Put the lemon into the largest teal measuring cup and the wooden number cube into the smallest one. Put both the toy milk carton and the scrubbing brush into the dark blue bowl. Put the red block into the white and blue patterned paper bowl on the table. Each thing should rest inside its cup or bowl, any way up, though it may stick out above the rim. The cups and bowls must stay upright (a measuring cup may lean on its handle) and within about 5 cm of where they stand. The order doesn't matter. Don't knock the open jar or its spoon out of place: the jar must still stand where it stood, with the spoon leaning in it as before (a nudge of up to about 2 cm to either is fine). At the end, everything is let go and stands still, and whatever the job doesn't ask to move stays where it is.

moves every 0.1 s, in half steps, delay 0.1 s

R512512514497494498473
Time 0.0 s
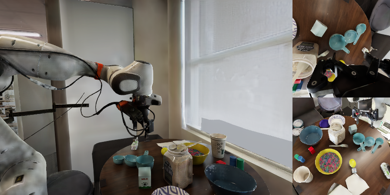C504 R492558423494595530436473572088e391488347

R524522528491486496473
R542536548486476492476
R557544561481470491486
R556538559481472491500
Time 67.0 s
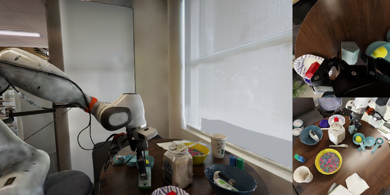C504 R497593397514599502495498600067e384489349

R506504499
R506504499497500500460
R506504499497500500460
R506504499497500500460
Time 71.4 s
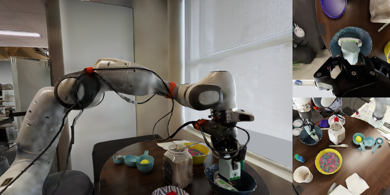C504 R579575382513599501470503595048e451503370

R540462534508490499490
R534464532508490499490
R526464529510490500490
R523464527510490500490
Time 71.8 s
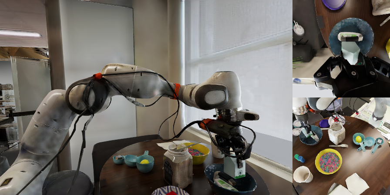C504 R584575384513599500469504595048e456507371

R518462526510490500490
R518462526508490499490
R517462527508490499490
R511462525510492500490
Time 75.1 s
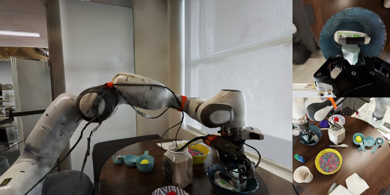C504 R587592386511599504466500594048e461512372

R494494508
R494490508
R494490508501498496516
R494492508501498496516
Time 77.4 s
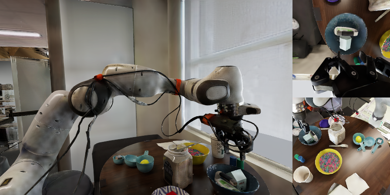C504 R587569388515599507464499593064e457508371

R502506494496502505500
R502506494496502505500
R505502494496502505500
R506500495
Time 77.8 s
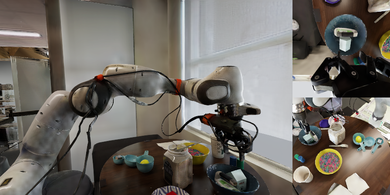C504 R586570388513599506464499593064e458509372

R506498495
R504498498
hold
hold
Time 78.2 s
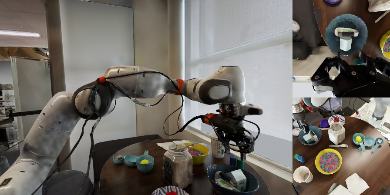C504 R587570387513599505465499594064e459510372

hold
hold
hold
hold
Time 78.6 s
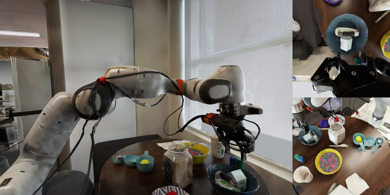C504 R587569387513599505465500594064e459510372

hold
hold
hold
hold
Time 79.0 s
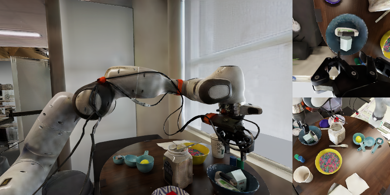C504 R587569387513599505465500594064e459510372

hold
hold
hold
hold
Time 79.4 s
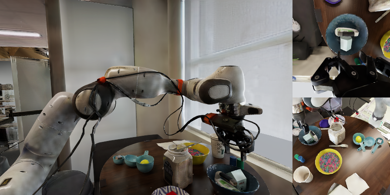C504 R587570387513599505465500594064e459510372

hold
hold
hold
hold
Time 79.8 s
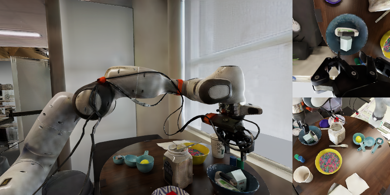C504 R587569387513599505465500594064e459510372

done
